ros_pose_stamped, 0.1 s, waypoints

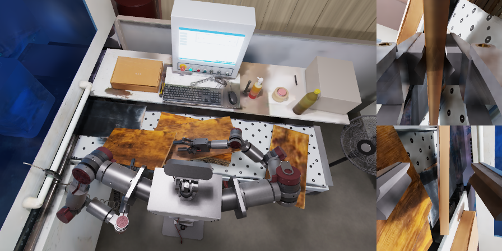R 252 90 263, 1 93 -37, 19 36 91, 60. L 151 343 180, 97 10 -24, -18 -41 -89, 13. Camera -184 -4 1379, 46 3 -89, 10 -99 2
right_pose: {position: {x: 0.2517, y: 0.0896, z: 0.2625}, orientation: {x: -0.082, y: -0.824, z: -0.558, w: 0.051}}
right_gripper: {position: 0.0597}
left_pose: {position: {x: 0.1509, y: 0.3433, z: 0.1799}, orientation: {x: -0.677, y: 0.400, z: -0.498, w: 0.366}}
left_gripper: {position: 0.0127}

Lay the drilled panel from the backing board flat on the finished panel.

right_pose: {position: {x: 0.2374, y: 0.1077, z: 0.2595}, orientation: {x: -0.083, y: -0.824, z: -0.558, w: 0.051}}
right_gripper: {position: 0.0514}
left_pose: {position: {x: 0.1506, y: 0.3455, z: 0.1801}, orientation: {x: -0.678, y: 0.399, z: -0.496, w: 0.367}}
left_gripper: {position: 0.0000}
